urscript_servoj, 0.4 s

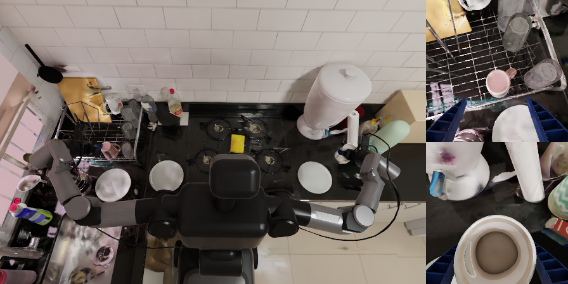R joints 19 -80 -36 -70 83 -61 64, 348 -689 163, 63 -11 -77, -19 -98 -1, 83. L joints 21 91 41 -63 -70 -78 -42, 352 624 234, 57 -13 -81, -23 -97 0, 80. Camera -197 49 1271, 48 -2 -88, 0 -100 2
servoj([0.3351, -1.4049, -0.6264, -1.2152, 1.4544, -1.0607, 1.1244]) # right
rq_move(49) # right
servoj([0.3580, 1.5855, 0.7241, -1.0981, -1.2245, -1.3606, -0.7389]) # left
rq_move(57) # left

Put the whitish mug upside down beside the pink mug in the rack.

servoj([0.5490, -1.3973, -0.9244, -1.5010, 1.5160, -1.1592, 1.3422]) # right
rq_move(113) # right
rq_move(55) # left
